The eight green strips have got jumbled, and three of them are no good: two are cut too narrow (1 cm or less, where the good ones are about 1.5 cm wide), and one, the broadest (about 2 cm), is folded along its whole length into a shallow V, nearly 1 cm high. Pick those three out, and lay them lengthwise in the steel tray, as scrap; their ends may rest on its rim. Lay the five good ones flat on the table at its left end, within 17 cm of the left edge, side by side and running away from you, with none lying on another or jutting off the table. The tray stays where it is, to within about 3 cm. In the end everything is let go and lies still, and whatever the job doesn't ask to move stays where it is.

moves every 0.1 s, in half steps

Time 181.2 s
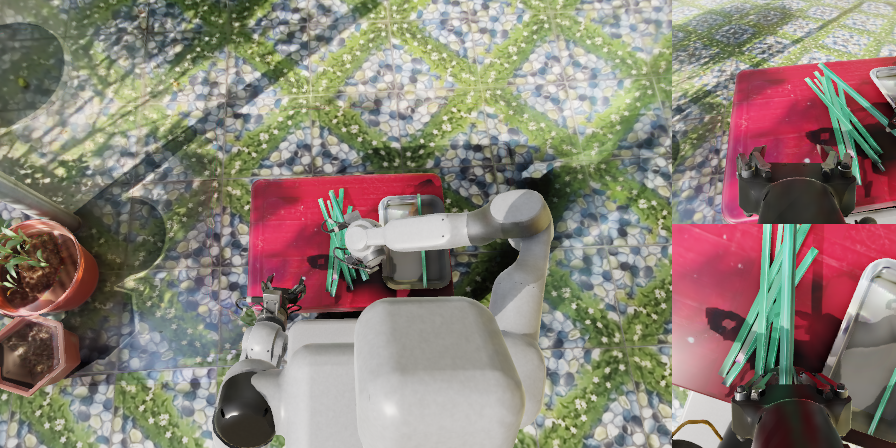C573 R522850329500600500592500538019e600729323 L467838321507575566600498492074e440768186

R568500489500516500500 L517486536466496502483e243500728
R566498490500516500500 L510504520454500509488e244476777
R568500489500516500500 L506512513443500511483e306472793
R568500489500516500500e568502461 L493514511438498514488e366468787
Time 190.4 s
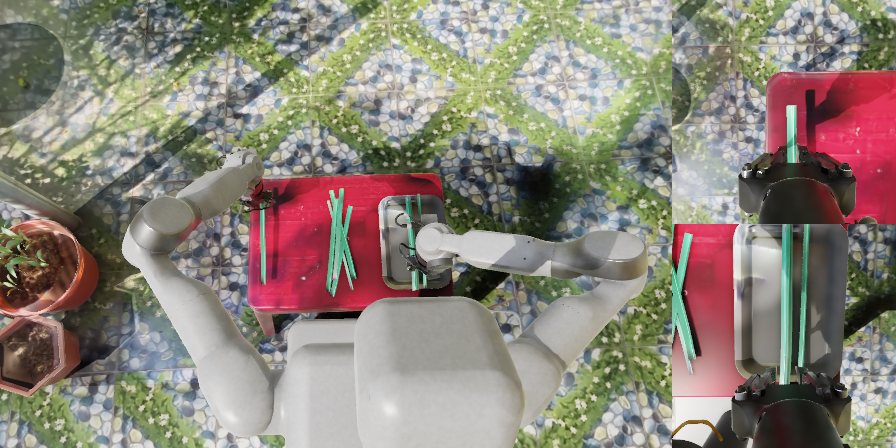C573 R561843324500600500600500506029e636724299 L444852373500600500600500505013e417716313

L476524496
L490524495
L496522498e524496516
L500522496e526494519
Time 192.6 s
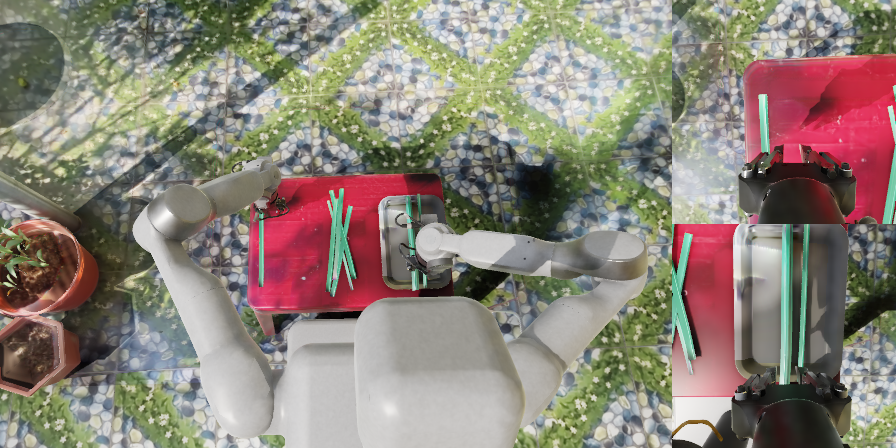C573 R561843324500600500600500506029e636724299 L455854368498600500600502501023e425710319

L574500476
L572500475e507514503
L572500475499504498500e503520501
L574504472
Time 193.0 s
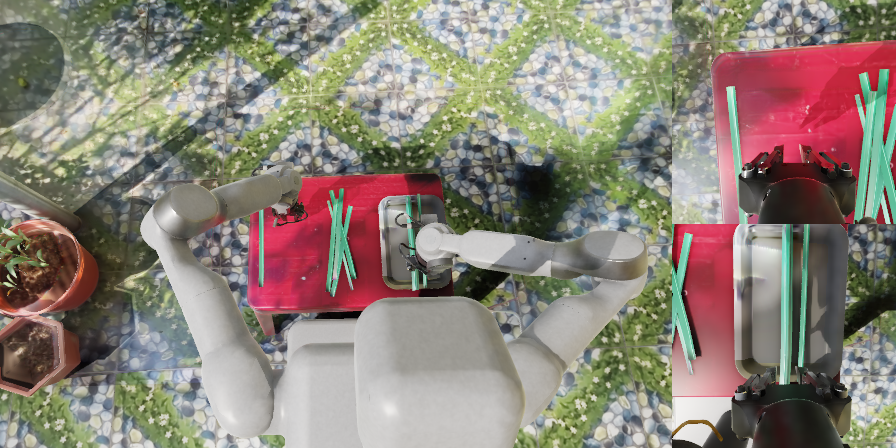C573 R561843324500600500600500506029e636724299 L468854364498600500600502499023e428712320

L572504473499504498500
L574504472
L572504473499504498500e508532502
L571504471499506498500e503540498
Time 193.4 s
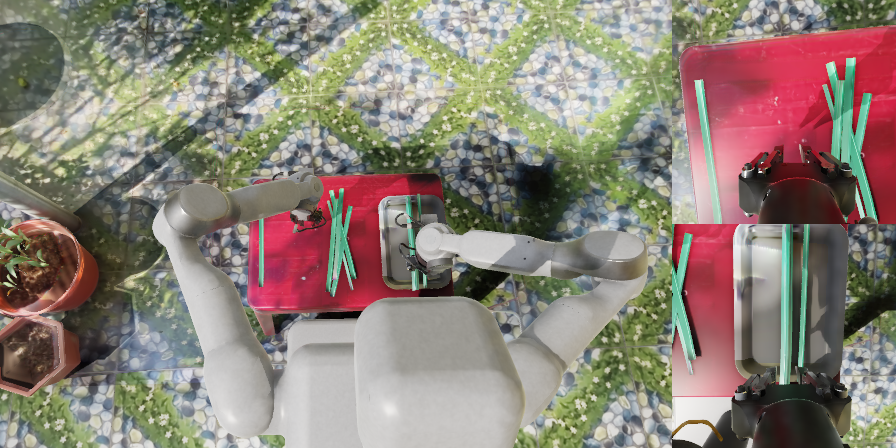C573 R561843324500600500600500506029e636724299 L481854359498600500600502496023e432715322

L575504469
L547502481
L542502484e503528498
L537504484500502500500e500536496
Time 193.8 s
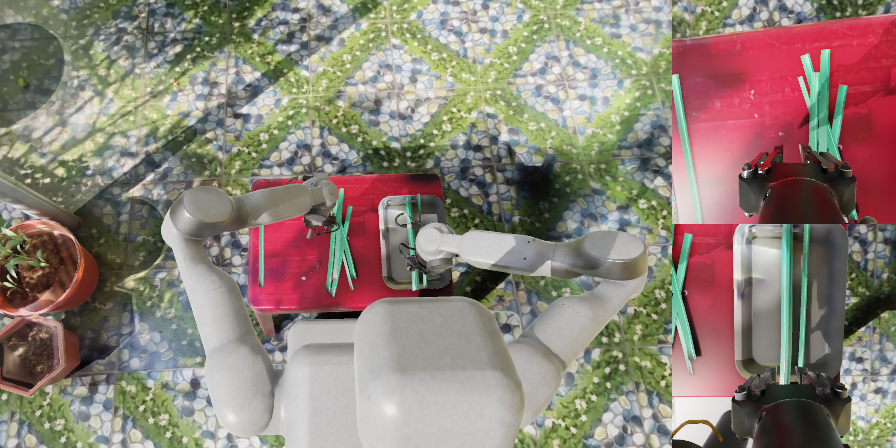C573 R561843324500600500600500506029e636724299 L490855356498600500600502495023e433719322

L547504481
L529502487
L524502490
L522502489e499530494
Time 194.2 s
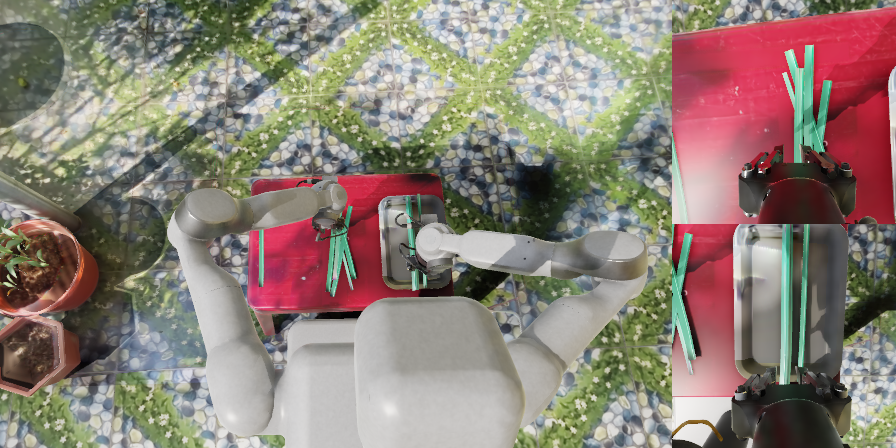C573 R561843324500600500600500506029e636724299 L495855354499600500600501494023e435722322

L523502488e495534491
L523502488
L518502491499502498500
L516502492
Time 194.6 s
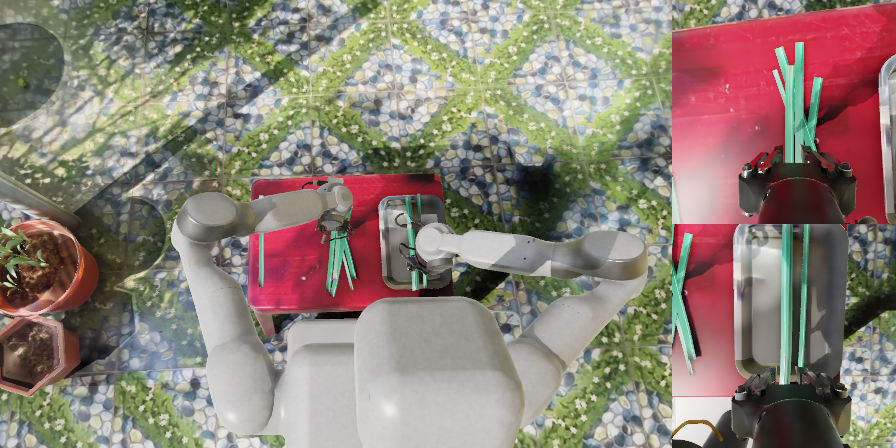C573 R561843324500600500600500506029e636724299 L499855353499600500600501494023e435726321

L516502492e499526494
L516502492e497530490
L512502493
L504502495
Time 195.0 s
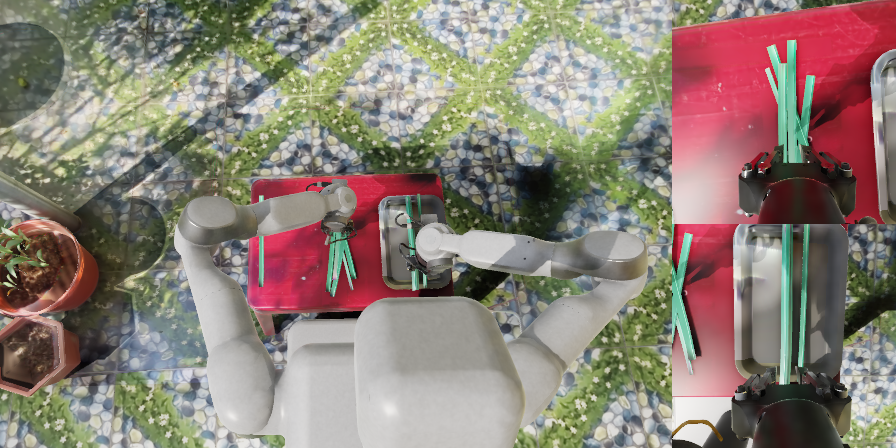C573 R561843324500600500600500506029e636724299 L502855352500600500600500493023e435730320

hold
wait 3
L501514502
L503526505
L502528503
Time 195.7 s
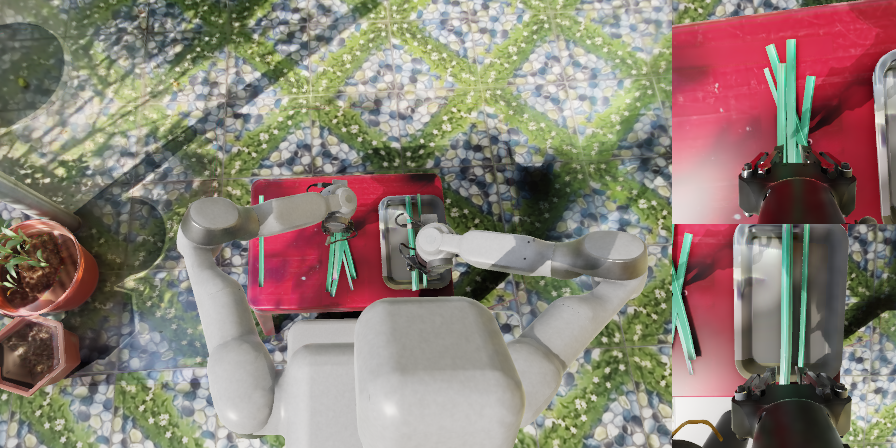C573 R561843324500600500600500506029e636724299 L502857352500600500600500493023e435732320

L500522500e503526493
L499514498e499526491
L501510497
L498510501
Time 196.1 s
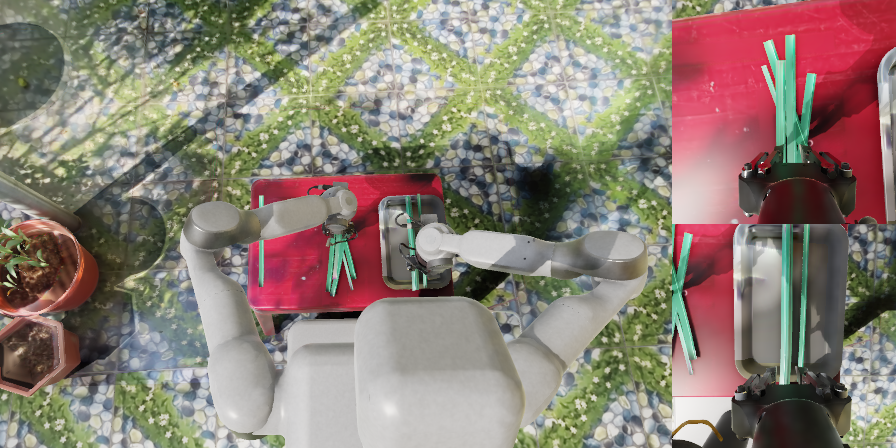C573 R561843324500600500600500506029e636724299 L502861352500600500600500493023e436735319

L498510501
L498508501501498502494
L498508501501498502494
L497506499498500501488
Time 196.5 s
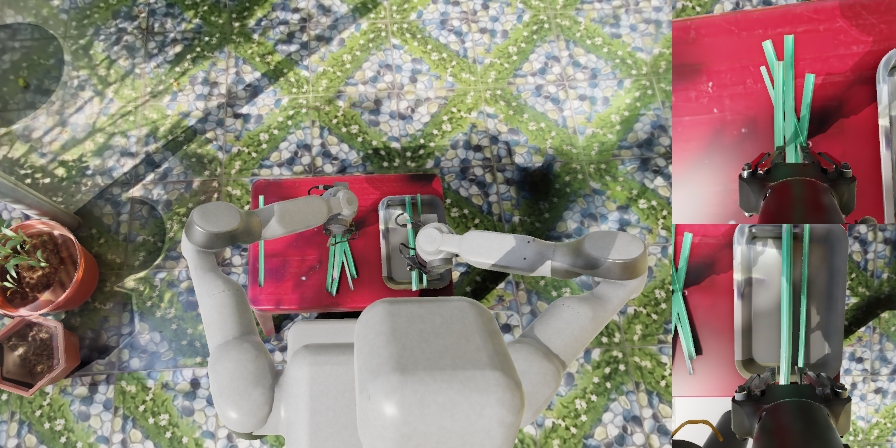C573 R561843324500600500600500506029e636724299 L503861352500600500600500493018e436736319

L493506500498500501490
L493506500501500502491
L495506499501500502493
L493506497498500501495
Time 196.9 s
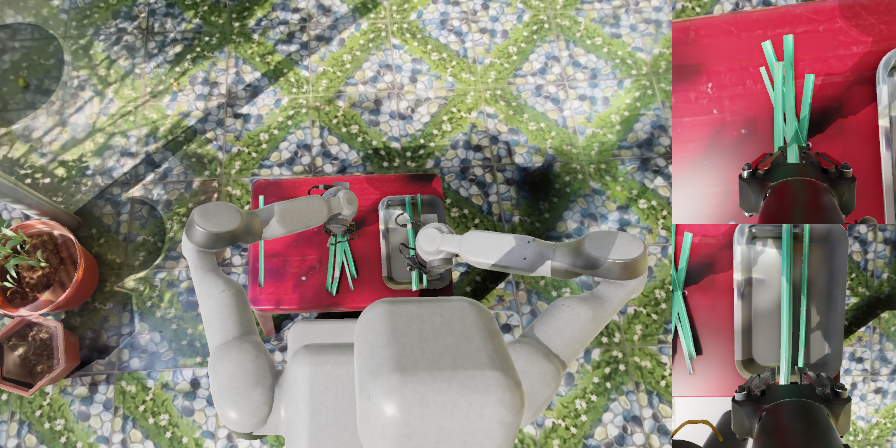C573 R561843324500600500600500506029e636724299 L503861353500600500600500493013e436736319

L493504497498500501495
L493490497498500501504
L493478497
L498458501
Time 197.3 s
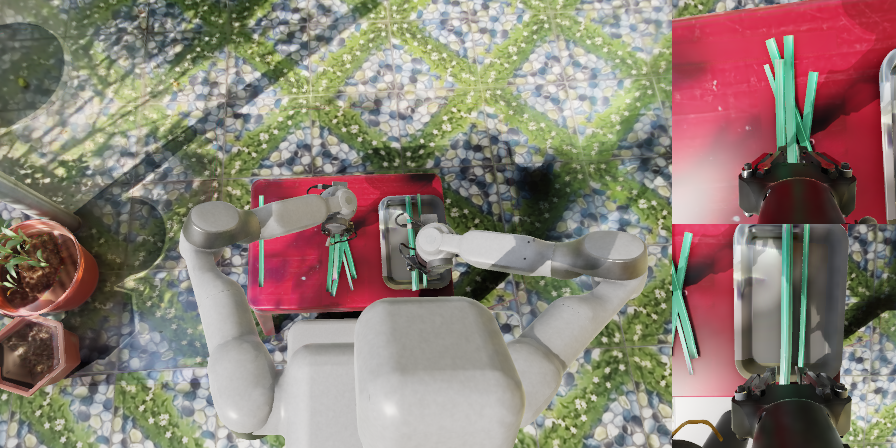C573 R561843324500600500600500506029e636724299 L502860352499600499600501493014e435735319

L503444505e477486493
L506458506e481496493
L508484502
L504498495
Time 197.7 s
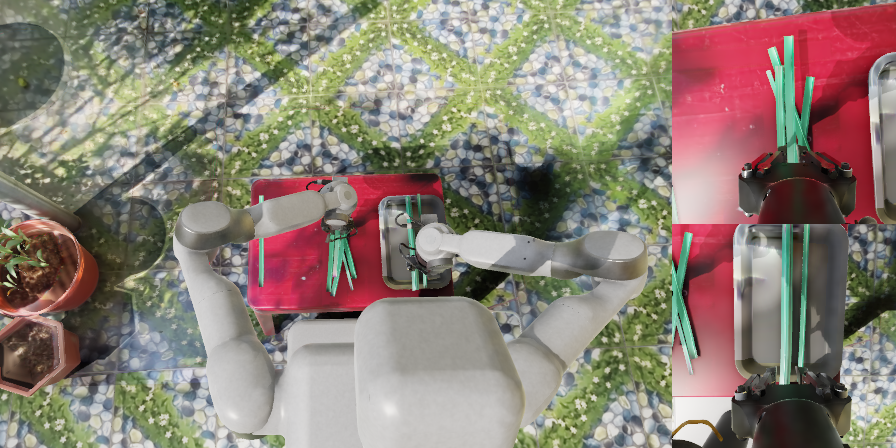C573 R561843324500600500600500506029e636724299 L502853352499600500600501493014e432734318

hold
hold
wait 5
L477500500500498500500
L451502497
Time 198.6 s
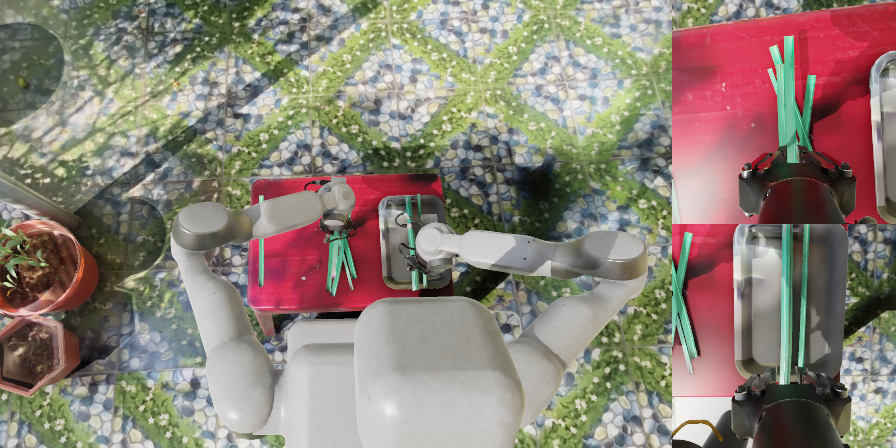C573 R561843324500600500600500506029e636724299 L499853352500600499600500494014e430733317

L434504496501496502500
L434504491
L434504491500498500500
L432504492500496500500e451496469
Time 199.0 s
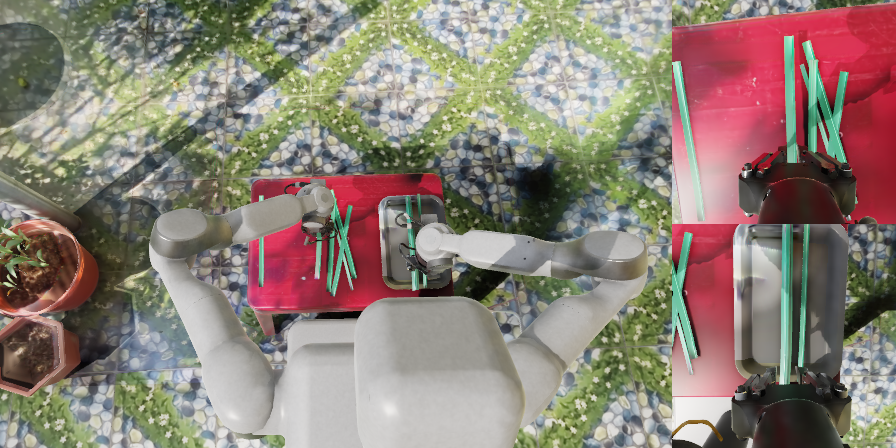C573 R561843324500600500600500506029e636724299 L486853351499600500600501496014e421731313

L432504492e453494468
L437504489
L435504490500496500500
L434504491
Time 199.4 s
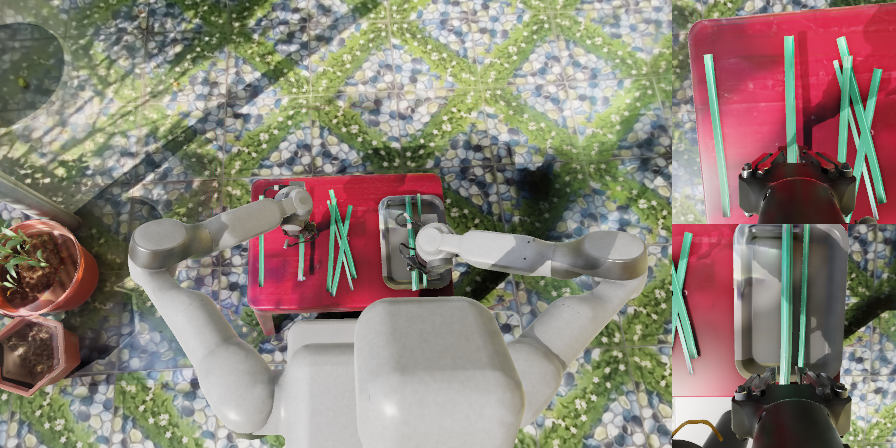C573 R561843324500600500600500506029e636724299 L473854350499600500600501498014e412729306

L432504492
L432504492500498500500
L432504492500496500500
L437504492e475474482
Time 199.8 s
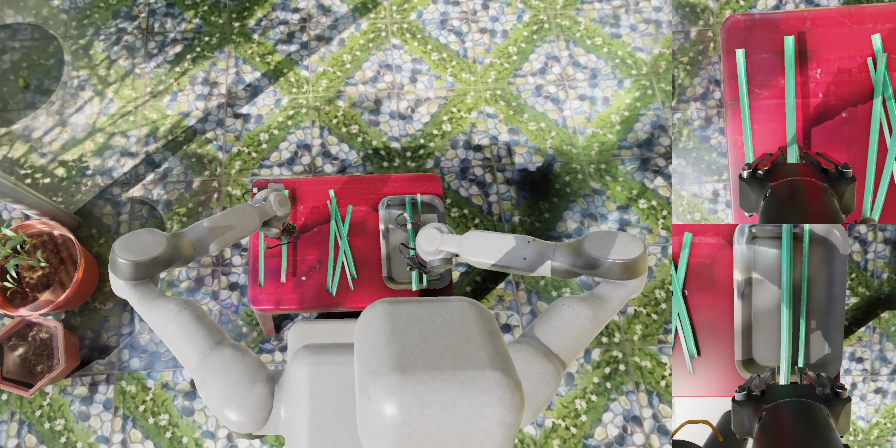C573 R561843324500600500600500506029e636724299 L460854348500600500600500500014e405727301

L459504494e491474496
L463506497499498503500
L466510497
L461512498
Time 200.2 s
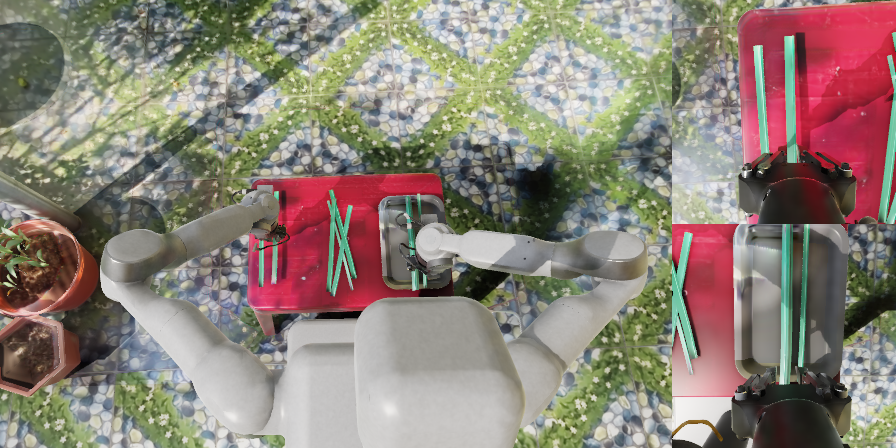C573 R561843324500600500600500506029e636724299 L453855348499600500600501501014e403724300

L469510495
L478514495e504486507
L488518496e509486515
L488516500501498502500
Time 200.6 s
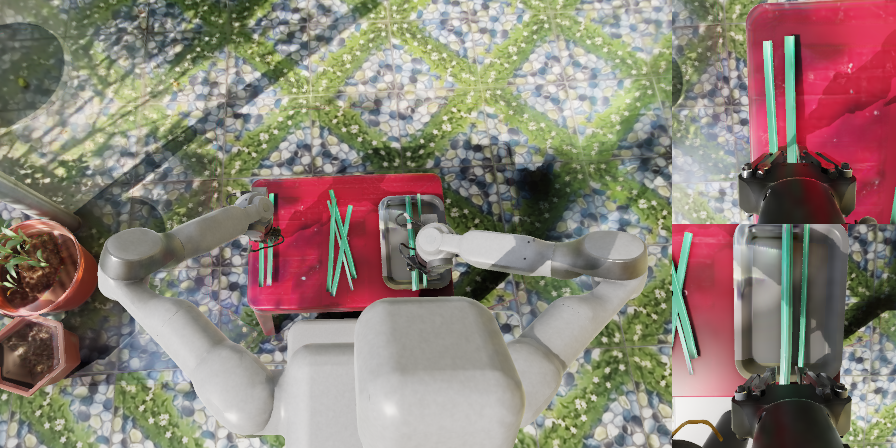C573 R561843324500600500600500506029e636724299 L450858347499600500600501501014e403722300

L491516501
L492518498
L492518495e514492515
L496512498498500501514e516486518
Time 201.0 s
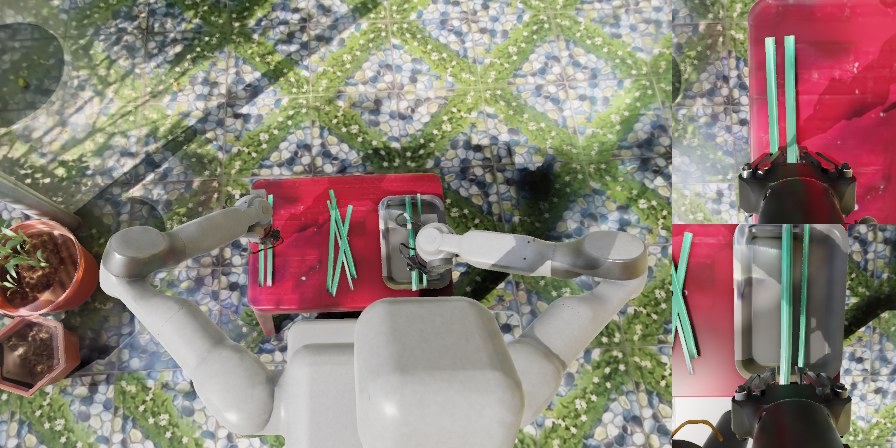C573 R561843324500600500600500506029e636724299 L449860347500600500600500502015e404722301

L494506501498502501511
L496502505500500500508
hold
hold
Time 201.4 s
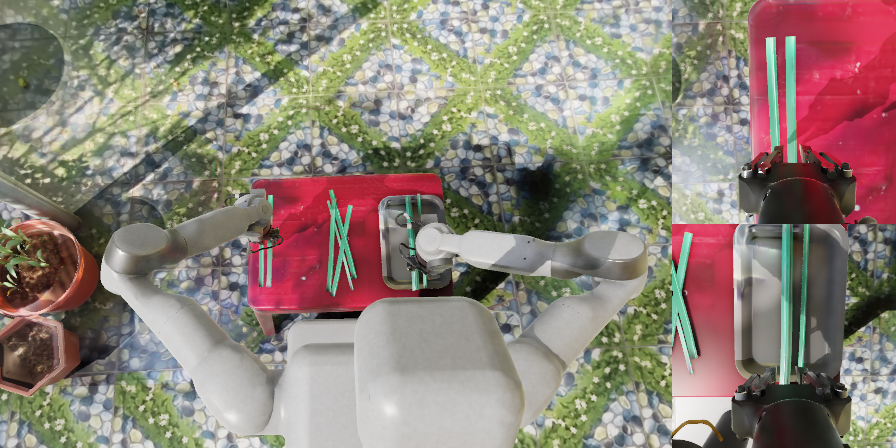C573 R561843324500600500600500506029e636724299 L449861347500600500600500502023e405721302

hold
L506478499
L513456499
L540460501500502500500
L559478501502504499500
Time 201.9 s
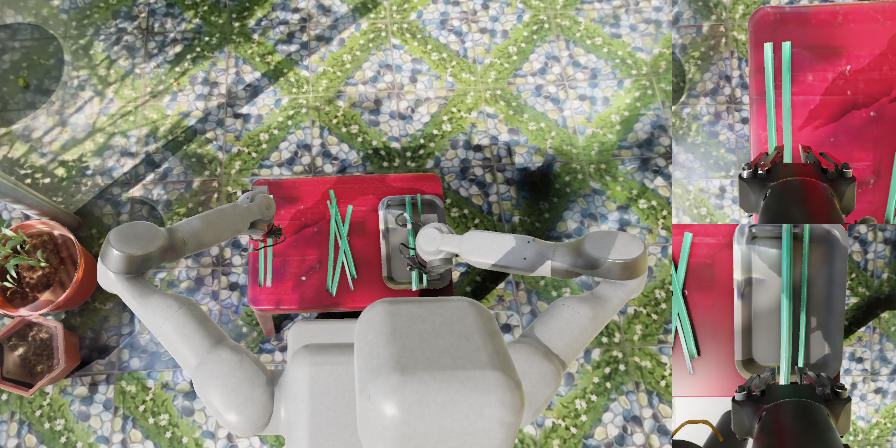C573 R561843324500600500600500506029e636724299 L453855347499600500600501502023e406718303

L574492499
L573498498499504498500e536502532
L573502498e540506534
L569502498500504500500
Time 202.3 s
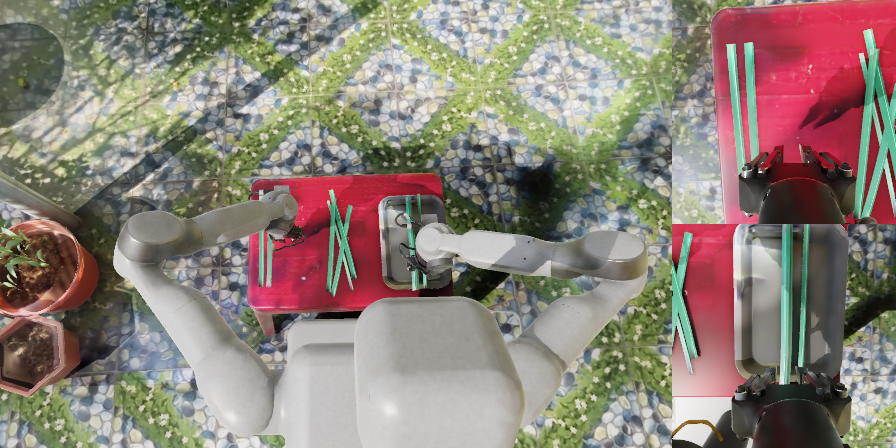C573 R561843324500600500600500506029e636724299 L465854347499600500600501500023e411719308

L567502499
L570504495500504500500
L570504495
L569504498499504498500e533532515
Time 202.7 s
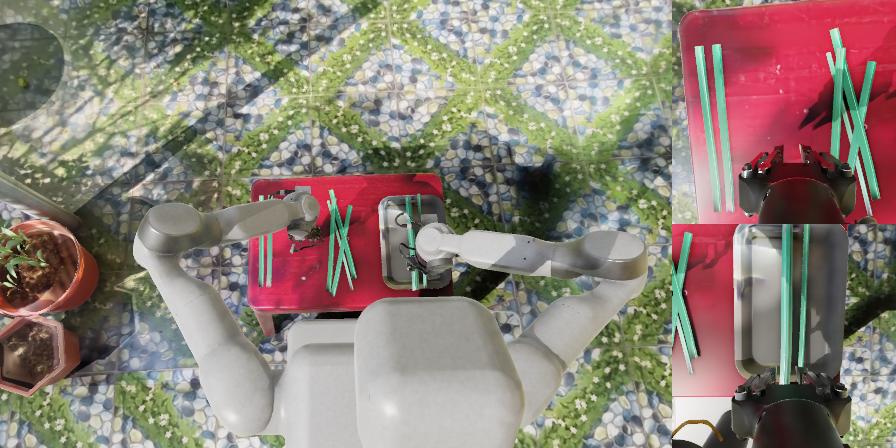C573 R561843324500600500600500506029e636724299 L480855347499600500600501498023e420722314

L564504498e528536511
L556504496
L547502497500502500500
L525502499
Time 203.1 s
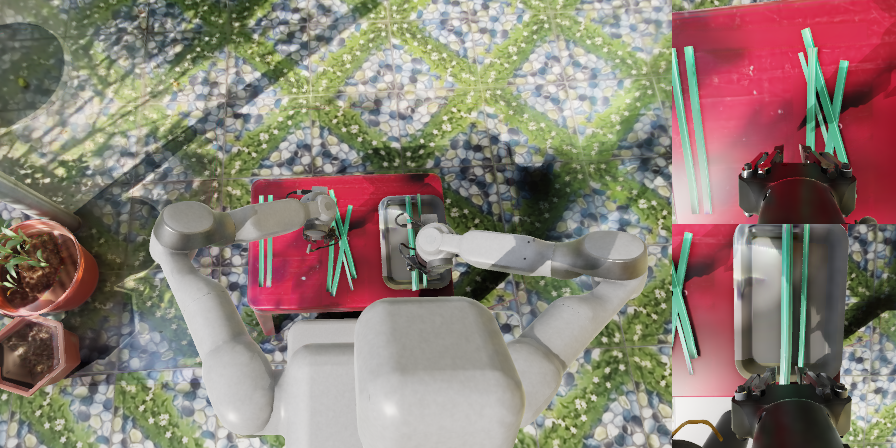C573 R561843324500600500600500506029e636724299 L489855347499600500600501497023e424726316

L521502499e506520499
L521504499e504524495
L526502496
L520502498
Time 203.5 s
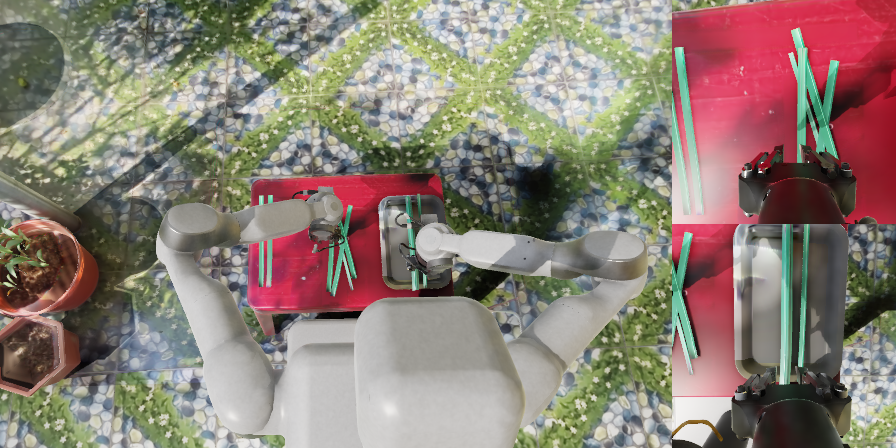C573 R561843324500600500600500506029e636724299 L493855347499600500600501496023e426729316

L518502499499502498500
L518502499
L518502499e505520497
L515502498e501522495
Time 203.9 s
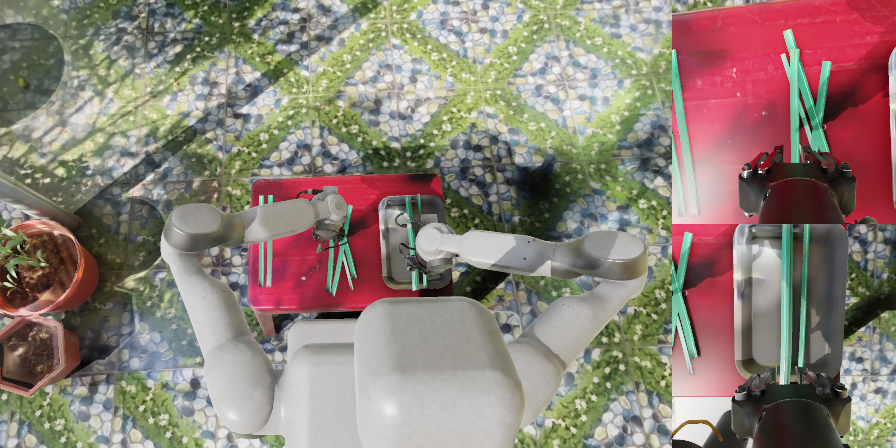C573 R561843324500600500600500506029e636724299 L496855347499600500600501495023e428731317

L510502497
hold
hold
hold
L502516499
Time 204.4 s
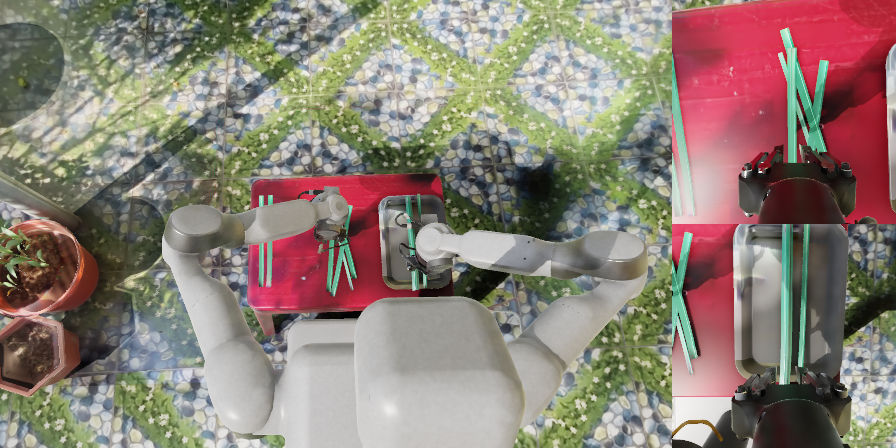C573 R561843324500600500600500506029e636724299 L497856347499600500600501495023e428733316

L502532499
L502532496
L500524496
L500514500
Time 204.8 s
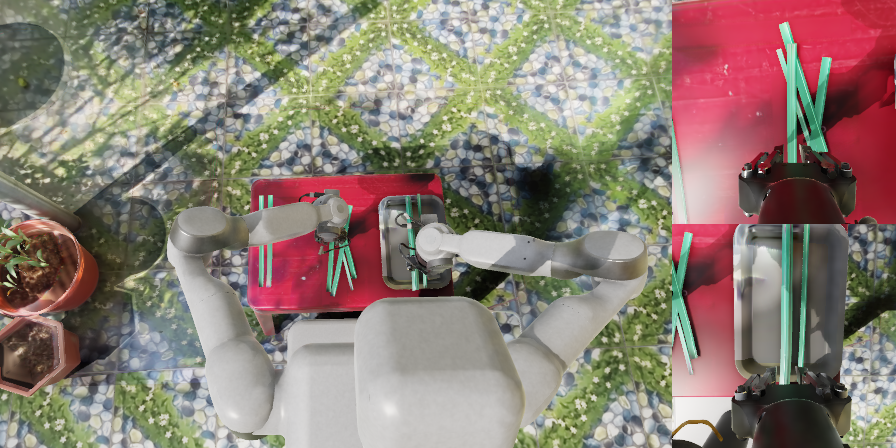C573 R561843324500600500600500506029e636724299 L497861347499600500600501495023e429735316

L499512498e499516494
L499510498e499516494
L501510497
L499508498500500500494
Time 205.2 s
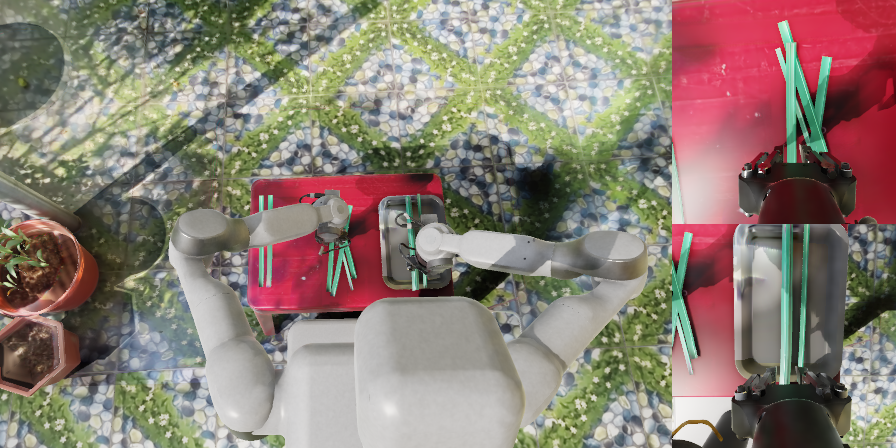C573 R561843324500600500600500506029e636724299 L497862347500600500600500495023e429737316

L498508497500500500494
L496508498500500500488
L495508496499500503490
L494508494499498503491
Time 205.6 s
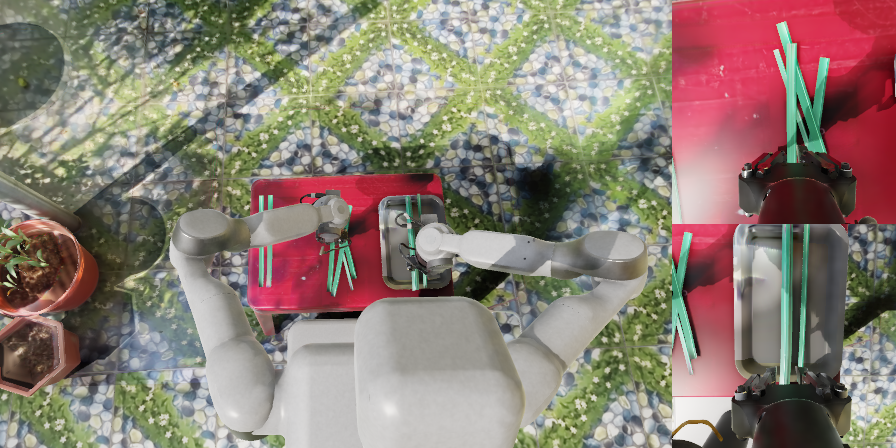C573 R561843324500600500600500506029e636724299 L498862347500600500600500495014e430738316

L494506494498498501493
L494506494500500500495
L494506494500500500495
L494492494498500501504
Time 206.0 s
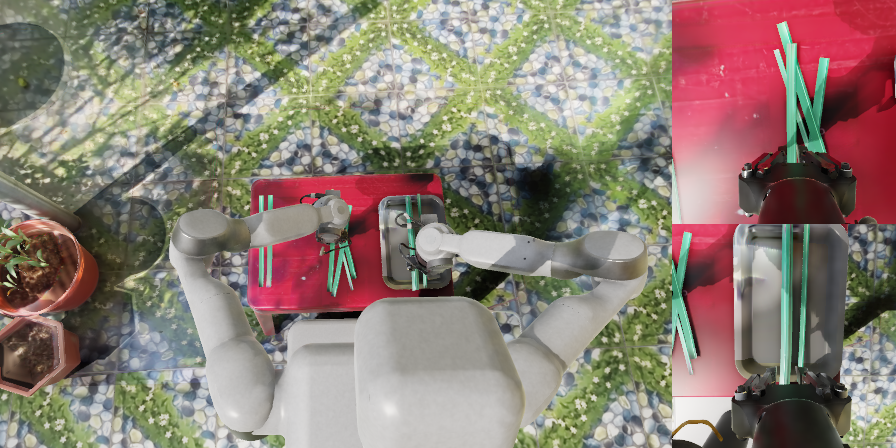C573 R561843324500600500600500506029e636724299 L498862347500600500600500495013e429737316

L494478494
L497458499
L503444505
L506460506
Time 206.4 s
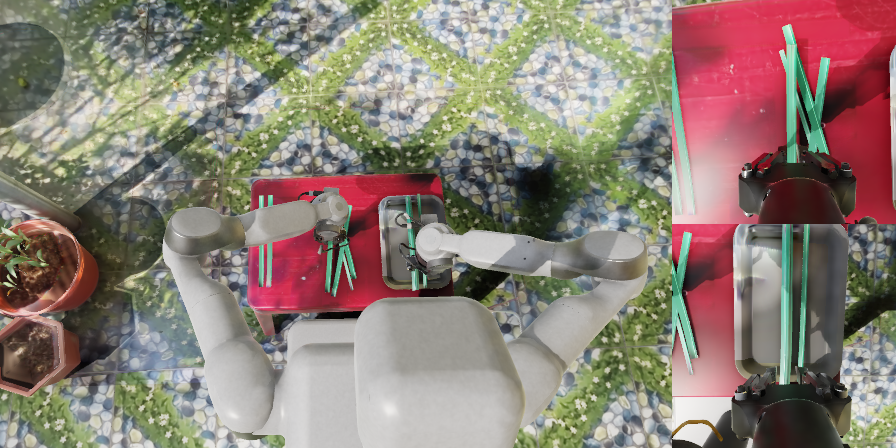C573 R561843324500600500600500506029e636724299 L497855346499600499600501496013e427734316

L505482504e492500495
L503494501e494508494
L504498500
L504498500
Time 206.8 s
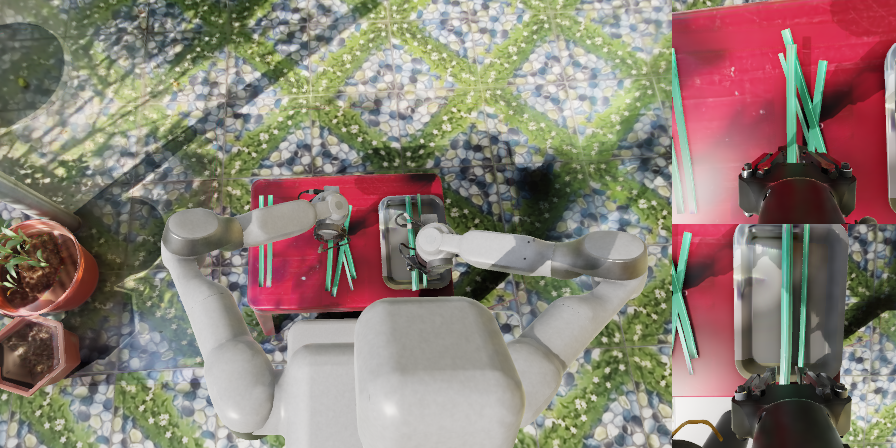C573 R561843324500600500600500506029e636724299 L497854346499600499600501495013e426734315

hold
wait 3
L474500504
L449500505500498500500
L430502508501494502500
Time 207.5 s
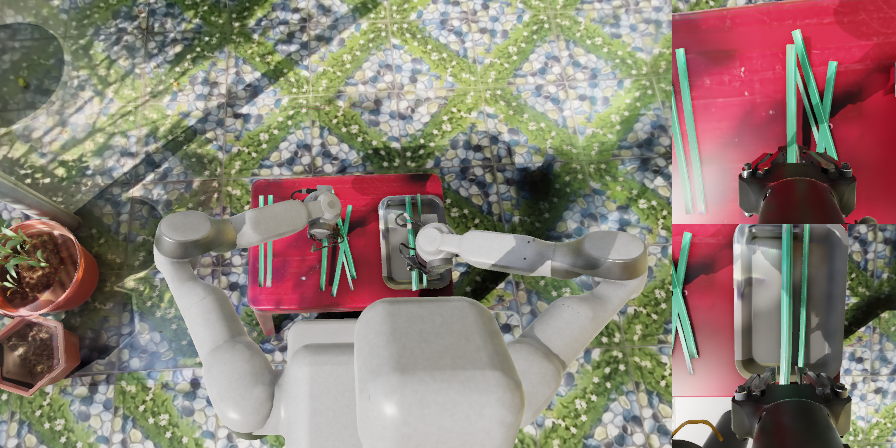C573 R561843324500600500600500506029e636724299 L491854347500600500600500496014e422733313

L431504507
L430504505500496500500
L430504508
L430504508501496502500
